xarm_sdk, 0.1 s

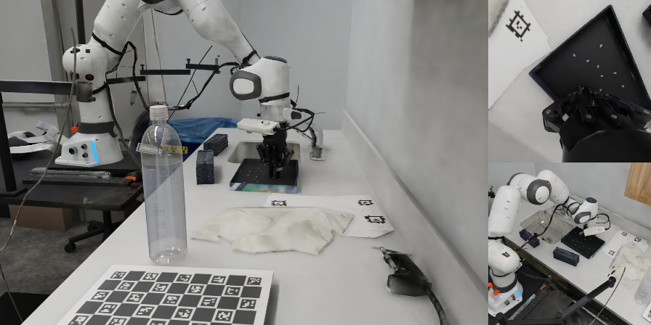R 605 -125 20, 0 0 -100, -78 63 0, 17. Camera 635 -1264 387, -10 95 -28, 99 11 -1
arm.set_servo_cartesian([604.6, -124.7, 20.0, -179.9, 0.0, -129.2])
arm.set_gripper_position(168)

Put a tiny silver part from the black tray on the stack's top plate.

arm.set_servo_cartesian([603.4, -124.5, 18.0, -179.9, 0.0, -129.1])
arm.set_gripper_position(175)
